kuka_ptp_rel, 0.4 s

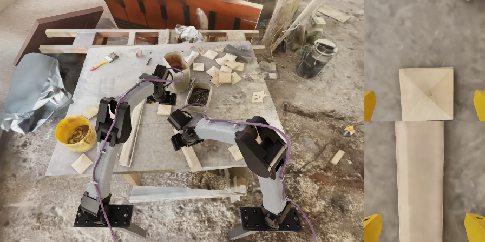R joints 48 117 79 -35 8 24, 309 3 36, 30 12 -95, 39 -92 1, 75. L joints -21 141 121 -49 -4 -14, 530 121 49, 36 -7 -93, -11 -99 3, 90. Camera -121 -6 843, 56 3 -83, 2 -100 -2

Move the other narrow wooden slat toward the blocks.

R: PTP_REL {A1 0.09, A2 0.07, A3 -0.10, A4 0.32, A5 0.10, A6 0.04}
R: GRIP(73.9)
L: PTP_REL {A1 -0.04, A2 -0.02, A3 -0.30, A4 0.11, A5 -0.06, A6 0.15}
L: GRIP(90.9)
